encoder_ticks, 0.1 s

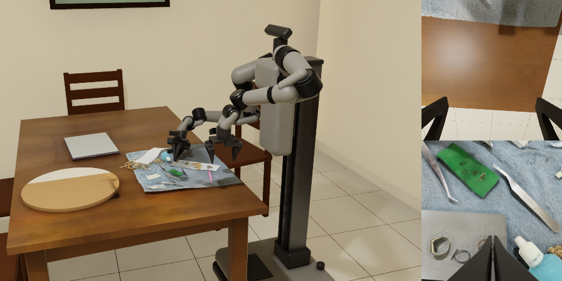R joints 26 30 8 -135 -19 37 -67, 410 -173 24, 40 56 -72, 82 -57 1, 2. L joints -55 73 -74 -141 -6 58 -57, 313 181 144, 2 0 -100, -100 -1 -2, 89. Camera 916 1697 819, -32 -88 -34, -94 34 0
2348,2390,2142,507,1828,2471,1288,2,1421,2878,1206,443,1981,2708,1395,89

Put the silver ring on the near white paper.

2348,2390,2142,507,1828,2471,1288,14,1421,2878,1206,443,1981,2708,1395,89
